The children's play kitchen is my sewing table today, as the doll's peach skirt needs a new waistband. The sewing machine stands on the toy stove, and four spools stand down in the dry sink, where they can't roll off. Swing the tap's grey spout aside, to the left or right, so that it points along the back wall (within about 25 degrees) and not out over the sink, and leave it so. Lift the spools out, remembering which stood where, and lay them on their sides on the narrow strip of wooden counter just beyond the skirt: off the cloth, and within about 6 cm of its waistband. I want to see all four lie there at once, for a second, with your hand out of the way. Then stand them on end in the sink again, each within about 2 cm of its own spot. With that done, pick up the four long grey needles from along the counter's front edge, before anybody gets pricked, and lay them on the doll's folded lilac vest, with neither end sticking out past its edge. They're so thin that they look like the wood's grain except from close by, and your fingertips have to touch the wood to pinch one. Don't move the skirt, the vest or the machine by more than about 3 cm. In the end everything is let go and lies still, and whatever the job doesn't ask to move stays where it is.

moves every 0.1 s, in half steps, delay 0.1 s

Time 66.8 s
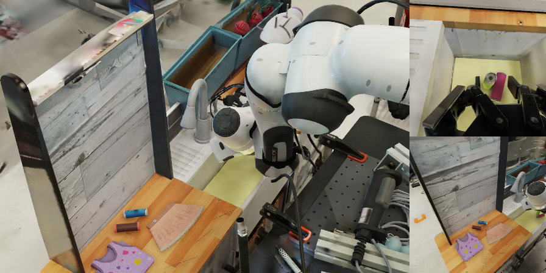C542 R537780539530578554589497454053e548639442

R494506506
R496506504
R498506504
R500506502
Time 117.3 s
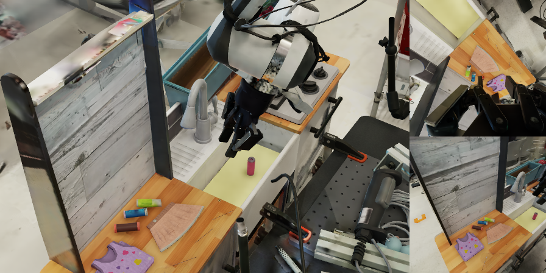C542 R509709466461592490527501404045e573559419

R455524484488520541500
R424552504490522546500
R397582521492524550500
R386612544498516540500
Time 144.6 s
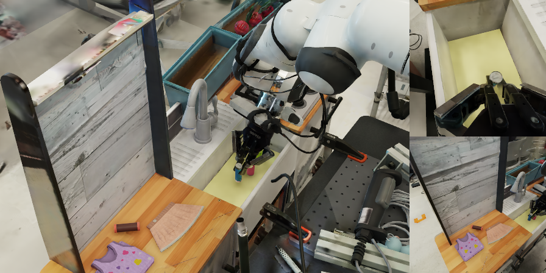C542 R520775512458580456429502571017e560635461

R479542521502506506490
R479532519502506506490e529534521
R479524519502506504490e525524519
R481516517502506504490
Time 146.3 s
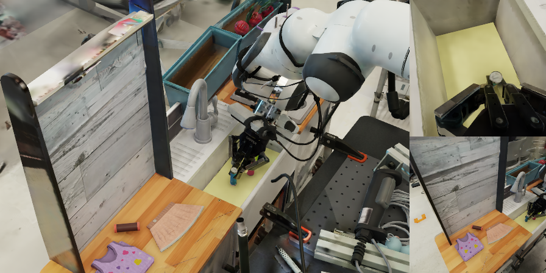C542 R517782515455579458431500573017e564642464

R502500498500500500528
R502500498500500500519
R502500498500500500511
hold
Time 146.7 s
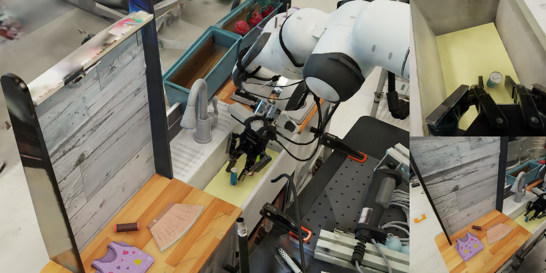C542 R517782515455579458431500573044e564642464

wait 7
R500480498
R500462500
R500438500
R498416498
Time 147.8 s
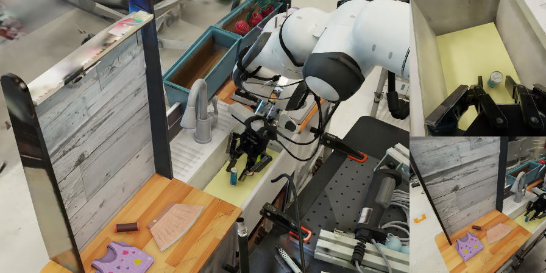C542 R517781515455579458432500573045e564640464

R500382492
R503356486502494502500
R496346456511472515500
R488346427519450527500
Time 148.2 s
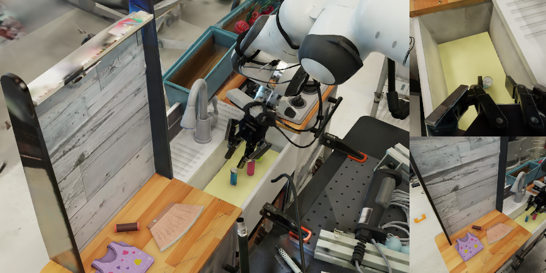C542 R515769517455579460431498573045e561630463

R483370401526434537500
R484394387530426544500
R484414383534424546500
R484424383534422548500
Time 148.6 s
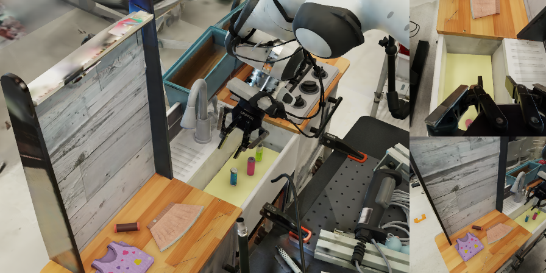C542 R511753507455578457415476547045e557613457

R480428389536422550500
R475428397538424550500
R471428402540426550500
R467430408544426550500
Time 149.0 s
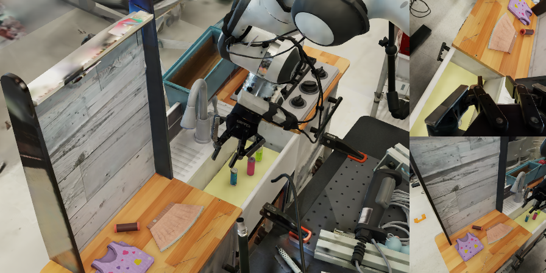C542 R507746491455575451413451505045e554603450

R460436412548428550500
R456440416552430551500
R448446419556434551500
R442448423557438553500
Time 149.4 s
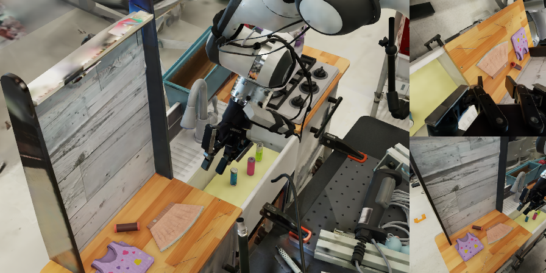C542 R500739478456575451433436462045e553594443

R433454429563444553500
R429460436565448553500
R423466444571454554500
R416472452573458554500
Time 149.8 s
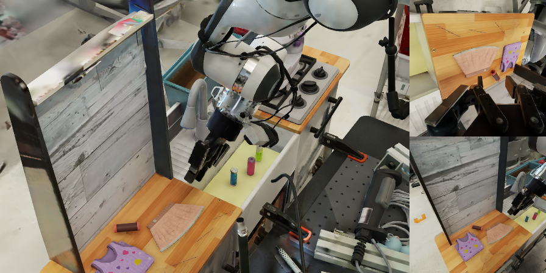C542 R489735467450577460467440427045e553588434

R412478458575464554500
R408482463577466554500
R403500469578468552500
R401516473578468552500
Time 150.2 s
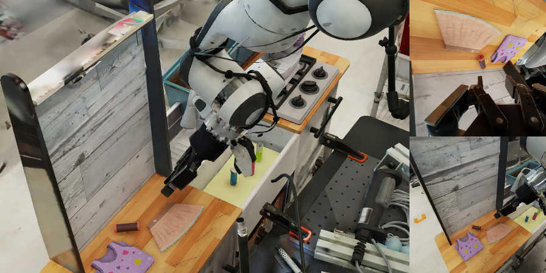C542 R475733458435572476497466406045e550587425

R417556486562476539500
R428588496547484528500e446612451
R447576511529490517500e456596466
R461552522519494513500
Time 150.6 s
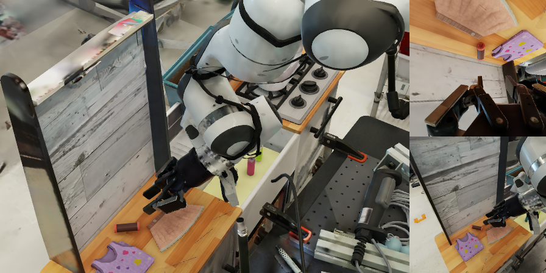C542 R465739452425565487511492401045e546593419

R469520528513496511500
R471496529509498510500
R473486527509500510500
R475486523508500508500
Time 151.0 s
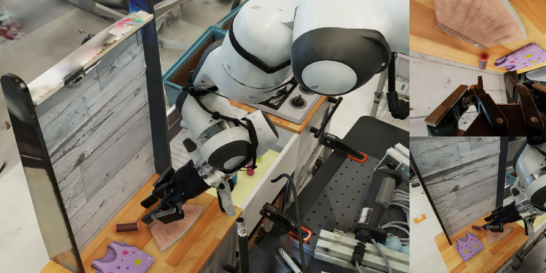C542 R464745452424564488513496401045e543600417

R483492515506500506500
R490500505
R496506500
R500506498
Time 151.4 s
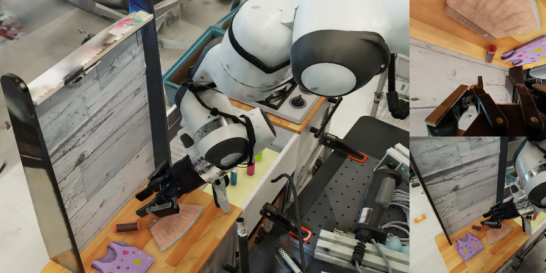C542 R461743455422562489513500401045e543600417

R502504500
hold
hold
hold
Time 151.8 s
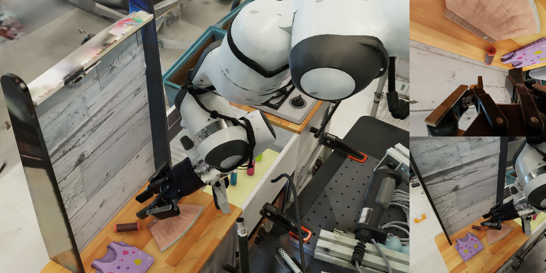C542 R461744455422562489514500401045e543601416

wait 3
R490520496500500500494
R480544493500500500494
R474564491500500500495
R471578489e479586481
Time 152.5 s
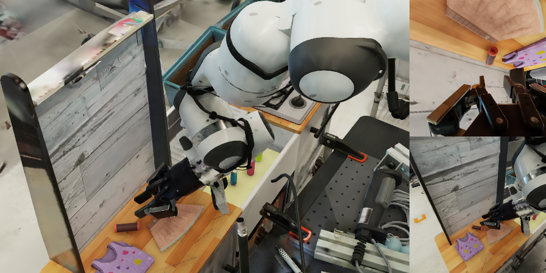C542 R460745455422561490513500401039e542603416

R473576489e481584479
R474568491
R476556495
R478544501
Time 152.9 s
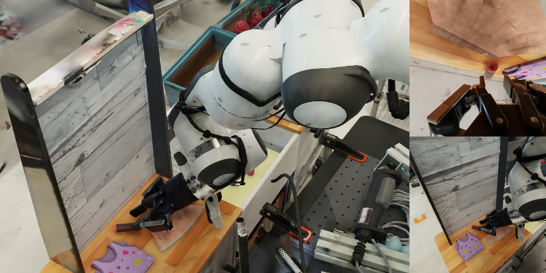C542 R457755453422561489514501401039e540612414

R484530505
R490520505
R494512506
R496508506
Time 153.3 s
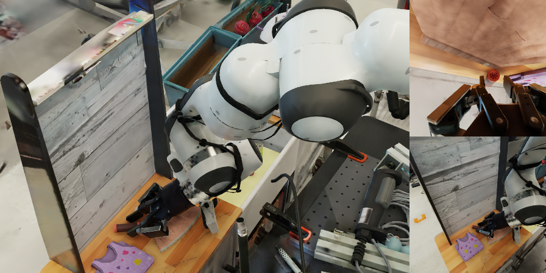C542 R455759453421561489515501401039e539617414

R498506504
R500506504
R502506502
R502506500
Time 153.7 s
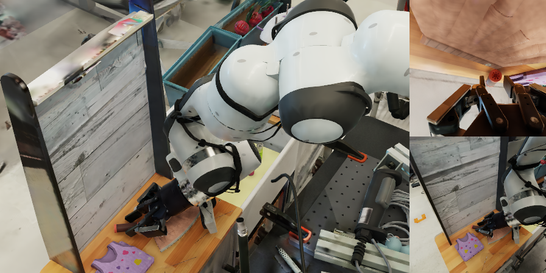C542 R454759453421561489514500401039e539618414

R502504500
hold
hold
hold
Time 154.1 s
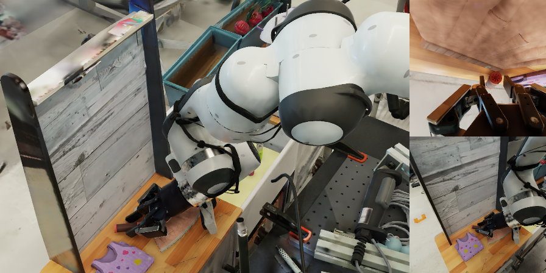C542 R454760453422562489513500401039e539618414

hold
hold
R502500500500500500461
R502500498500500500461
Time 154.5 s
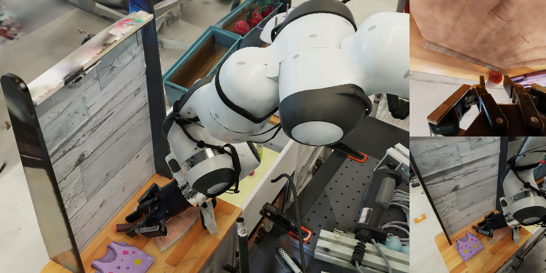C542 R454760453422562490513500401037e539618414

R502500498500500500464
R502500498500500500474
R502500498500500500480
R500500498500500500480
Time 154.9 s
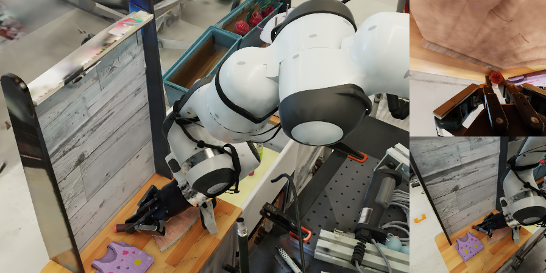C542 R454760453422562490513500401020e539618413

R500500498500500500480
R500500498
R502500498
R500500498
R502500498
R508468500
R514438501
R544404506494502496490
R574374512486504491490
R603370521465512476490
R623372526446520465490e552338541
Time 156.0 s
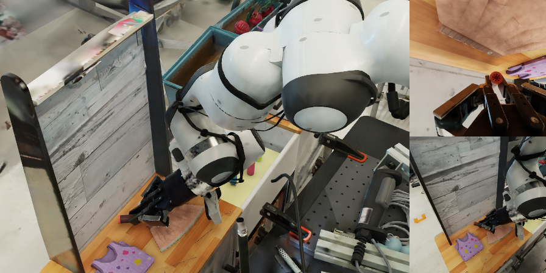C542 R458752456424564490511497401020e541610414

R629384528432528457490
R627394528426530454490
R623408528426534452490
R617418526424534452490
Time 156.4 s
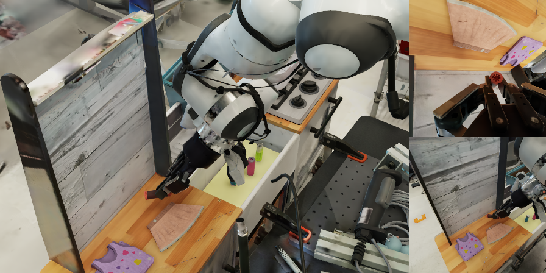C542 R475738463438575478493467406020e546593420

R609434523424538452490
R605448523426542452490
R599468529430546450490
R591484531432550449490
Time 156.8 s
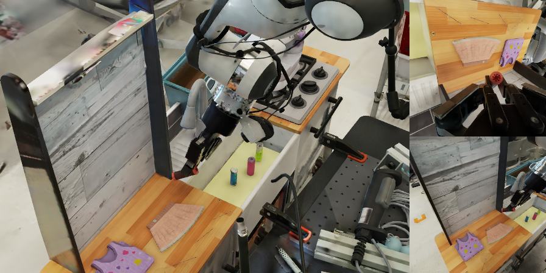C542 R489731470451579464463443426020e552586428

R580502536437554447490
R570518544441556445490
R559540553447556443490
R555558557451558441490
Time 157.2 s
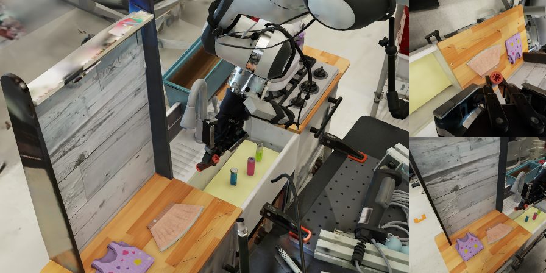C542 R501730478458579455430440460020e553587435

R551572561453560440490
R547580562455560440490
R545586564457560438490
R545588566457560438490
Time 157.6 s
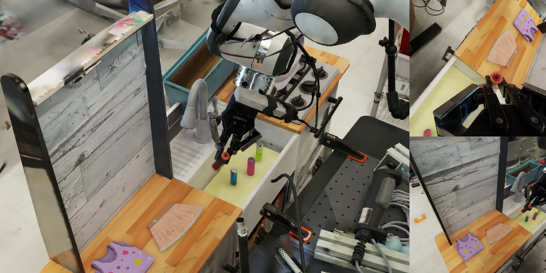C542 R508740488465580452409459498020e551598442

R543594564459556440490
R543602560461554444490
R534608544468538458490
R527612525475524471490
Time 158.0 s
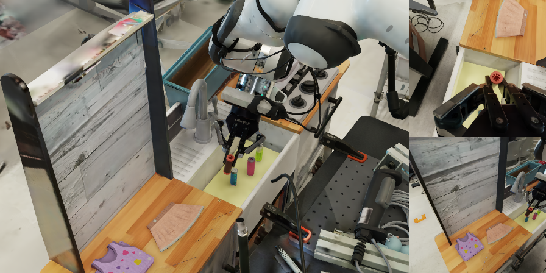C542 R513753498471581449406487533020e551614449

R518608509481510481490
R508602498485504489490
R500584494486500495490
R498572496488500497490
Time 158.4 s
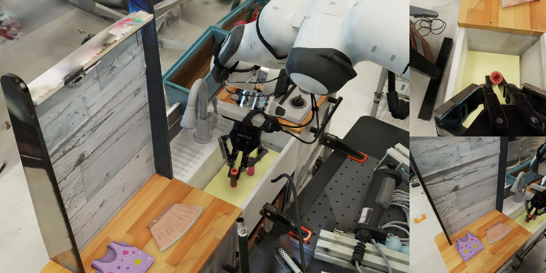C542 R516769500475581447408498540020e553629454

R498554500490502500490
R498542502490502501490
R496534502490504501490
R496532502492504504490e534536534
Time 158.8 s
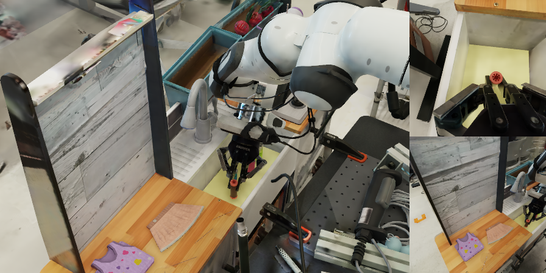C542 R516778500477581446408500539020e555638455

R498522500492504504490e530524532
R502512502492504502490
R506504504492502500490
R506498504494500498490
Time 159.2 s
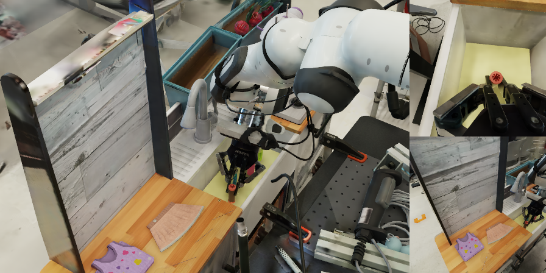C542 R515781499475580446408498540020e558641457

R506498500494500498490
R506498496494500498490
R506500498
R506498498
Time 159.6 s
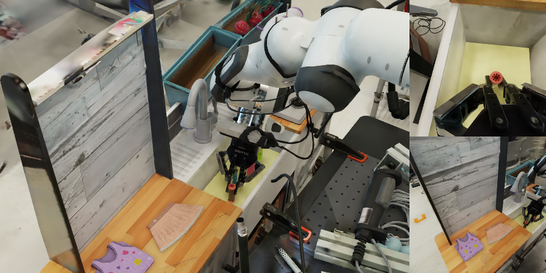C542 R515781500475580445408499540020e559642458

R504498500
R502498496
R500498494
R500498494
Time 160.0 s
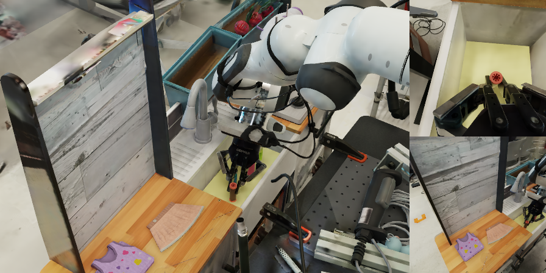C542 R516781501475579444409500541020e560642459

R500498494
hold
hold
hold
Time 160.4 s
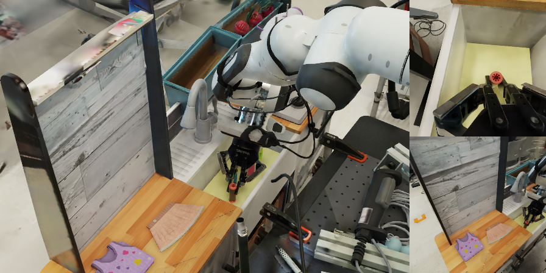C542 R516781500475579443409500540020e560642459

hold
R502500500500500500525
R502500500500500500525
R502500500500500500525
R502500500500500500517
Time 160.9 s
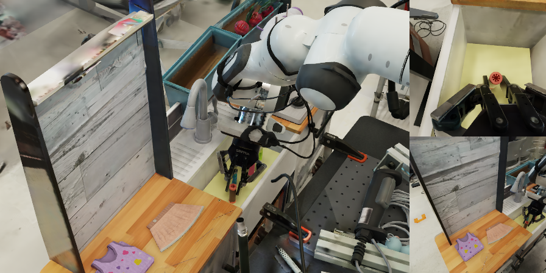C542 R516781500475578443409500540032e560642459

R502500500500500500508
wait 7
R500484500
R498466500
R498446500
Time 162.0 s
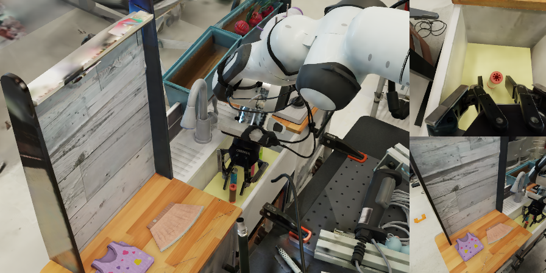C542 R516781500475579443408500540045e560641459

R496428498
R498396494502500500500
R500370492502498502500
R507358486514474509500
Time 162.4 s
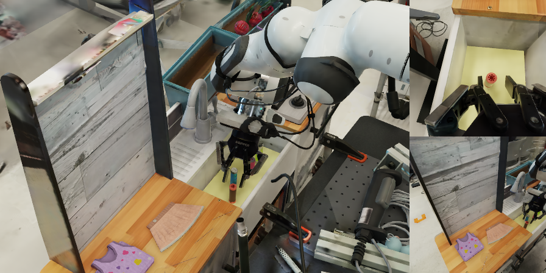C542 R515773502476579444408501540045e557636458

R513356481523452513500
R517372473531434518500
R522392467537426520500
R524414469541422522500
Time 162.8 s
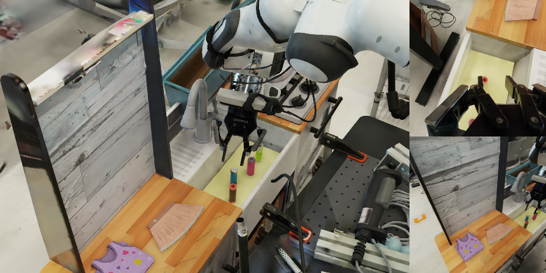C542 R515755503484584448402492518045e552620452

R527428471541420522500
R531434476541418522500
R531436480543418522500
R531434482543418522500
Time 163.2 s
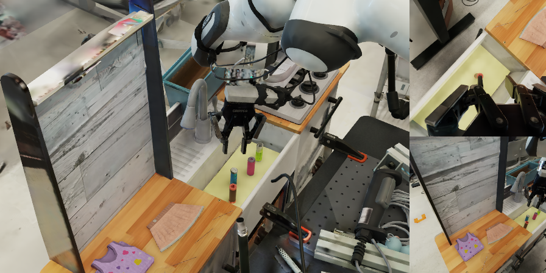C542 R516745501493592461405482476045e548607441

R529432479541418522500
R529430477541416522500
R527428477541416522500
R529428477541416522500
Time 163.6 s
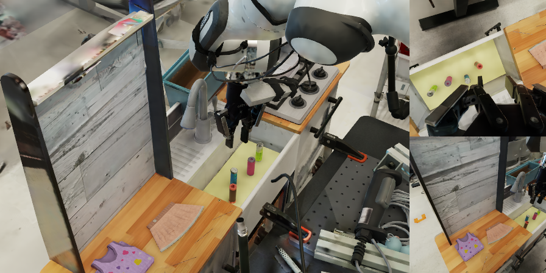C542 R517738502495598479424483437045e548596431

R527426477541416522500
R523428477541418524500
R519428475539418526500e554402469
R517446473527440519500e545424480
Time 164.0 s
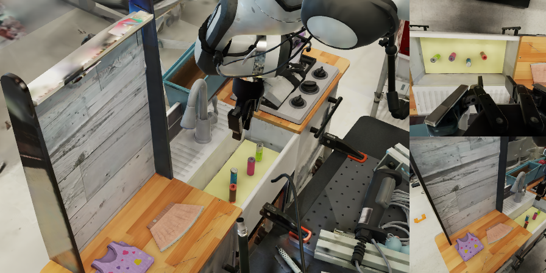C542 R520730502490599497458493409045e551585424

R515460475517464513500
R511474479510482506500
R507484484508490504500
R503488486506492504500
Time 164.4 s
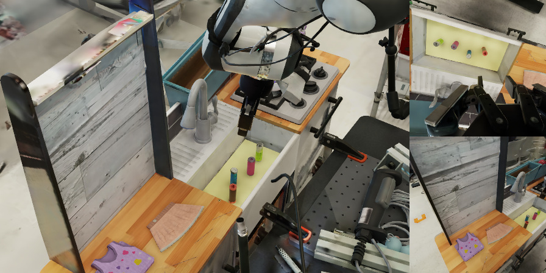C542 R521725500485599502475498403045e554579422

R503490486506494504500
R501490488504496504500
R500490492
R500492498
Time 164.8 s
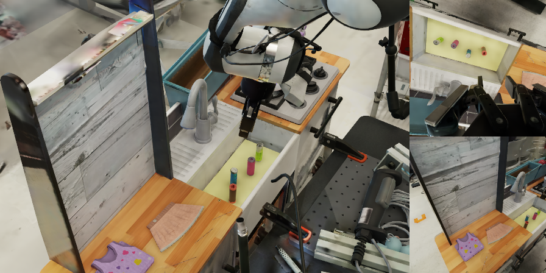C542 R521724499484599504478500402045e555577421

R500496502
hold
R500504504
R500506504
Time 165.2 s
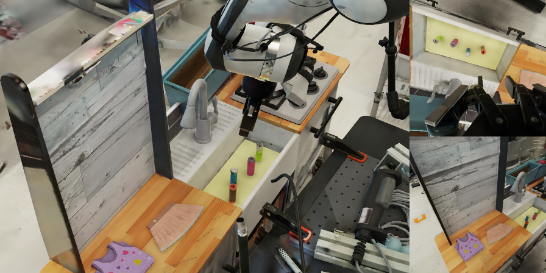C542 R521723498483598504478500402045e557576421

R500504504
R500504504
R498504504
R498504504
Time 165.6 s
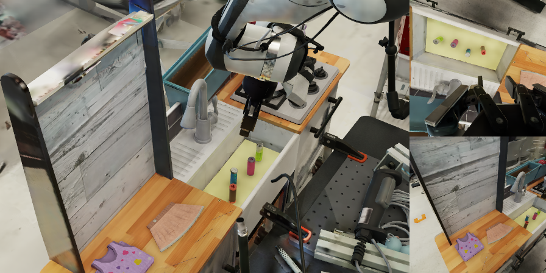C542 R522723498483598504478500402045e557576422

R496504502
R496502504
R496504502e496506500
R496508496500496496500e494508500
R495516488498490494500e494510502
R493524478497484490500e492512506
R492532470495476486500e490516507
R492540462493470482500e489518511
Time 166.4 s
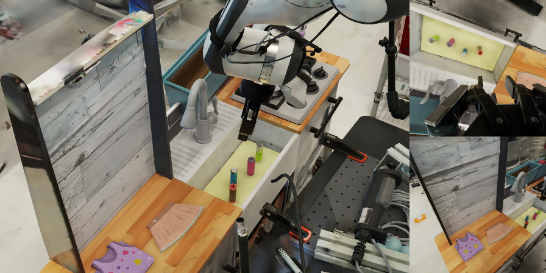C542 R520725495484599501483498402045e557576422

R490548453493466480500e487522513
R489554445491464478500e485526515
R489558437491460476500e483528515
R487560431491458476500e483530517
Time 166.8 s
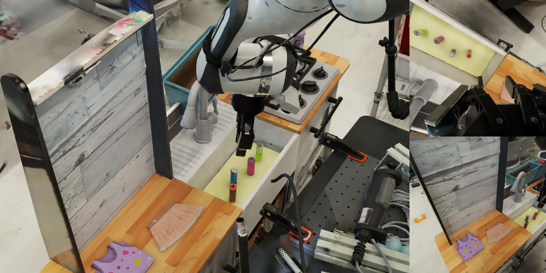C542 R518730487492600495502495400045e556577424

R486562425491454476500e483532519
R484562421491450478500e483532521
R480560417491448478500e485534521
R478556417493446480500e485534523
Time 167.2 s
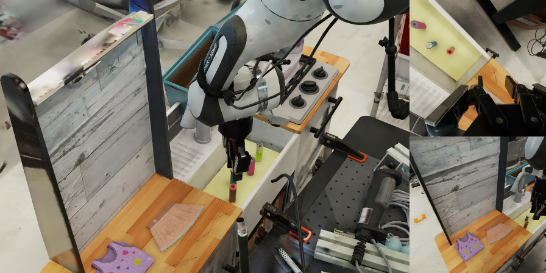C542 R515738474504599489528488405045e555580426

R476554415493444482500e487534525
R474550413495444484500e487534525
R470546412495442488500e489534525
R466540412497442490500e489532525
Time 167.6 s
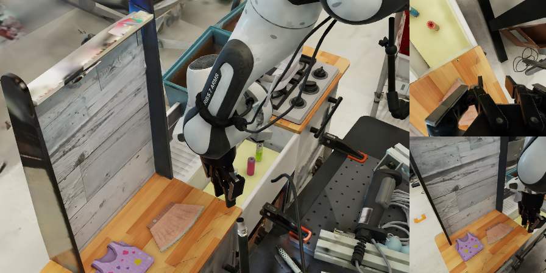C542 R509744459513598487556482419045e553583429

R464536414498442494500e491532526
R460530416500444496500e493532528
R458524420500446500500e493532528
R454518424502448502500e493530528
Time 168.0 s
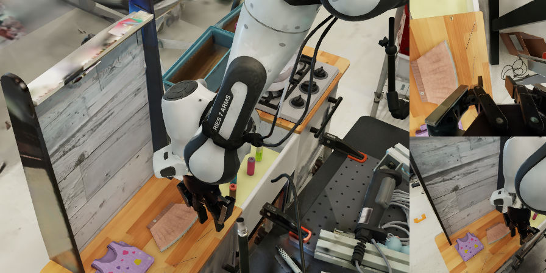C542 R501746444517598490579480442045e553586433

R451514429504450504500e495530526
R449510433504454506500e495530524
R451506437506458508500e495528524
R453504444506460508500e495526522
